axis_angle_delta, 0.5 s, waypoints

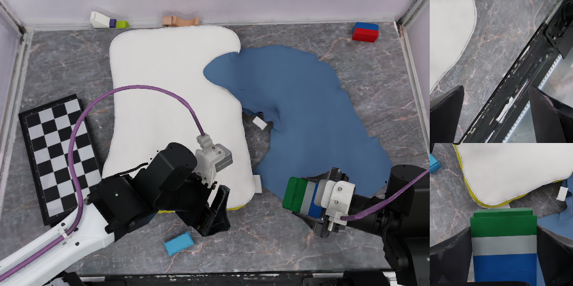R 186 -173 212, 37 84 -39, 93 -31 22, 63. L 163 -10 161, 6 -71 -71, -63 -57 52, 67. Camera 57 -14 884, 34 1 -94, -2 -100 -1

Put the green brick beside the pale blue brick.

right position: 0.0 0.0 0.0; rotation: -0.44 -0.74 -0.51 0.1; gripper: 2.3
left position: 3.6 -7.0 6.7; rotation: -0.79 0.42 0.44 28.4
